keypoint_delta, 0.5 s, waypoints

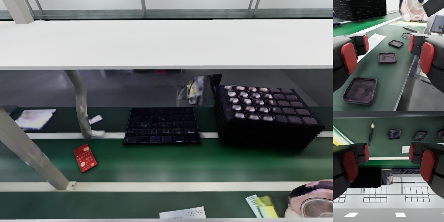R 232 682 27, 0 65 76, -100 -1 1, 106. L 35 745 91, 86 24 46, 46 4 -89, 106. Base. Camera 1529, 0 68 74, 100 1 0

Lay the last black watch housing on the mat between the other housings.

R499494491499501498500500500 L492475496500501500500501500 B500500500
